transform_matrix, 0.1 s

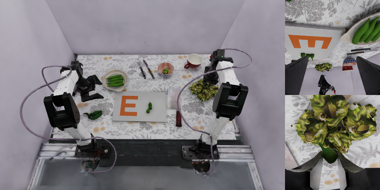R 394 -381 116, 31 -8 -95, -25 -97 1, 25. L 329 284 134, 13 -26 -96, 97 24 7, 93. Camera -198 2 934, 53 2 -85, 2 -100 -2
right matrix: 0.919 -0.249 0.306 0.394 -0.234 -0.968 -0.084 -0.381 0.318 0.006 -0.948 0.116; gripper: 0.025
left matrix: -0.207 0.969 0.135 0.329 0.935 0.237 -0.263 0.284 -0.286 0.071 -0.955 0.134; gripper: 0.093

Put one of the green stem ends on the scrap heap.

right matrix: 0.909 -0.285 0.304 0.404 -0.268 -0.959 -0.096 -0.413 0.318 0.006 -0.948 0.105; gripper: 0.019
left matrix: -0.207 0.969 0.135 0.329 0.935 0.236 -0.264 0.284 -0.288 0.072 -0.955 0.134
